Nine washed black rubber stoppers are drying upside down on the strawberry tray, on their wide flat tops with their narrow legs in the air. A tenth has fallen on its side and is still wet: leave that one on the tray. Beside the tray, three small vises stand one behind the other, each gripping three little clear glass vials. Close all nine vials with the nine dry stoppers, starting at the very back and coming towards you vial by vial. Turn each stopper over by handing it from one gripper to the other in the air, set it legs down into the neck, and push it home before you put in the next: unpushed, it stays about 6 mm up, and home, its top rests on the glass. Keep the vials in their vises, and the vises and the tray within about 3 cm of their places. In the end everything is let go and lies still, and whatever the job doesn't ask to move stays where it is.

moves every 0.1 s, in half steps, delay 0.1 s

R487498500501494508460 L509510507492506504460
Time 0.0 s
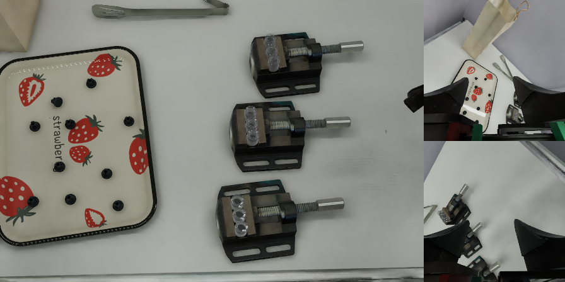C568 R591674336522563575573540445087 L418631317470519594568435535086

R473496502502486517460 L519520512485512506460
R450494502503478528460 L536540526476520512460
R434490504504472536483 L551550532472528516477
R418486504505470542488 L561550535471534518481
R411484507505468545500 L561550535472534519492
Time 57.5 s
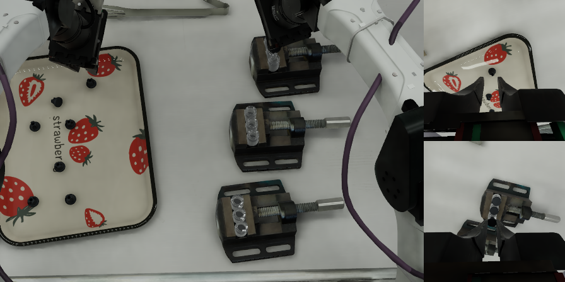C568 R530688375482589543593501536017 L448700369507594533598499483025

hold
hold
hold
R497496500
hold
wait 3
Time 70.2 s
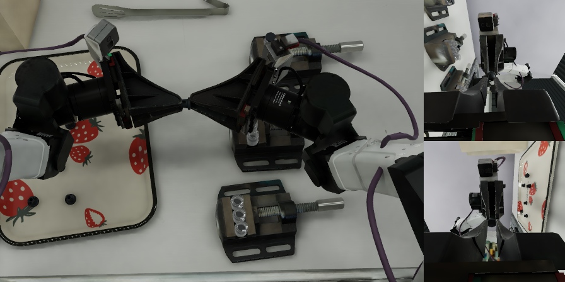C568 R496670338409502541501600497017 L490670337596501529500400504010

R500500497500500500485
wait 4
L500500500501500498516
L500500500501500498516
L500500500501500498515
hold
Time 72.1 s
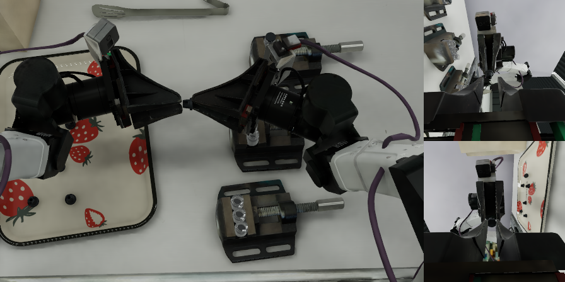C568 R497670338409503542502600496016 L489670337596501528500400504025

R525510504510496452490 L442516480507500549500
R527518511509494443490 L435526469508502555500
R529528515508494441490 L430546460502504560500
R532540515504492437490 L429568452496502563500
R534548512502494436490 L427576448493502563500
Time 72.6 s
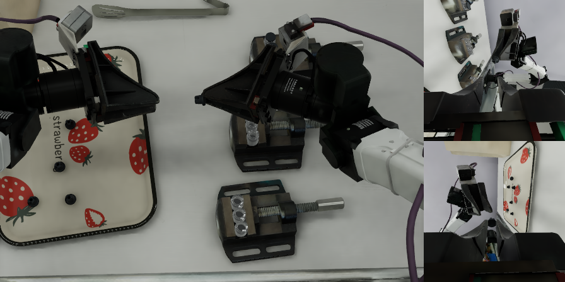C568 R502668340412523542527596503016 L480668336592523531526403495025

R537548511503494434490 L426574442495502565500
R541544509505494435490 L424564441499502563500
R541538509506494434490 L423558442502504562500
R543534510508494435490 L422552444503504564500
R543538510506494434490 L422552447503504564500
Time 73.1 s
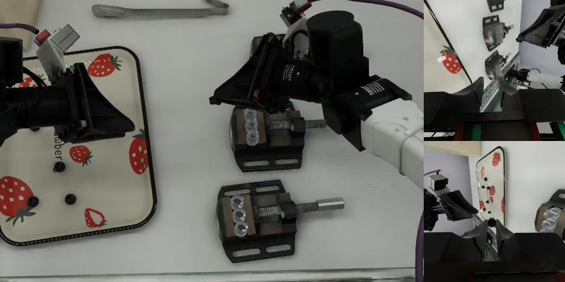C568 R507673343424550541557582507016 L469677329579553532557418495025

R543544510505494432490 L421552448503502564500
R538552510502494433490 L423552450503502564500
R535558507500494432490 L423554450503502564500
R538560507500494432490 L425560446501502564500
R539556508503494431490 L427568440498504564500
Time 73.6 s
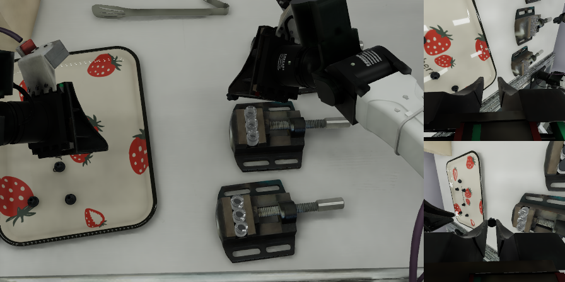C568 R513676346444571543581557511016 L457682324556574537582443491025

R537550508503494434490 L434574438495504562500
R534544509503494441490 L438572444494502556500
R529538508502496448490 L444564451495502549500
R523528506501496463490 L457548461494502536500
R519524505502496466490 L463542466497502533500
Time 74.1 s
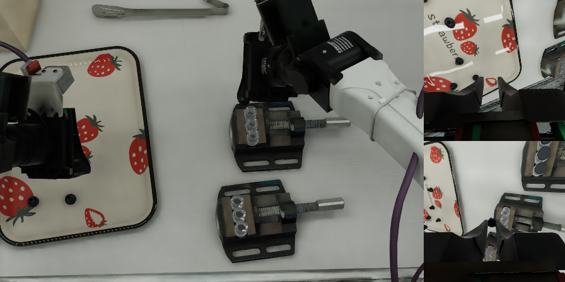C568 R517682347467583544594530515016 L450690318532586539595470489025

R515520507502496466490 L468538470497502530500
R509518507503496467490 L471540469497502530500
R508520506502496468490 L473536473498502529500
R510520503501496470490 L474534477499500527500
R512518504501498470490 L476534479497500526500
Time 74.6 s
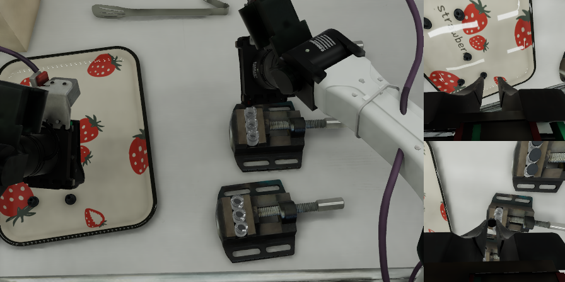C568 R518685347478587545597516517016 L447694316519590539598484488025

R509518505501498470490 L479534481497500526500
R508516503500498474490 L479530481497498523500
R508512503500498480490 L481528482496498518500
R508510503500498484490 L480526480493496512500
R508506503499498489490 L482526481493496509500
